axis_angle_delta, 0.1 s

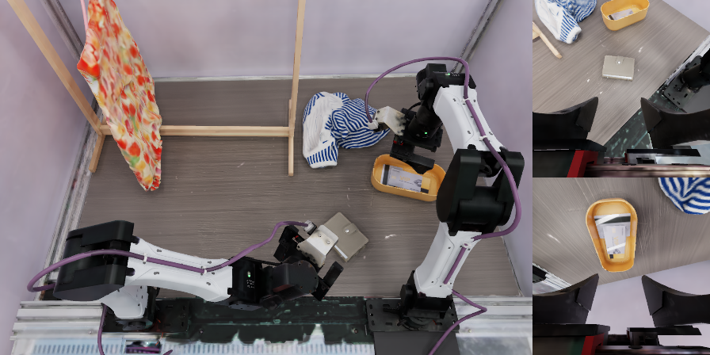R 361 -363 133, 7 2 -100, 94 -33 6, 87. L 104 -86 116, 63 -61 -48, -69 -72 1, 87. Camera -172 0 960, 50 2 -87, 0 -100 -3

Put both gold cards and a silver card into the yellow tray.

right position: -0.5 0.1 1.2; rotation: -0.57 0.82 -0.01 0.9; gripper: 8.7
left position: 0.0 0.0 0.0; gripper: 8.7
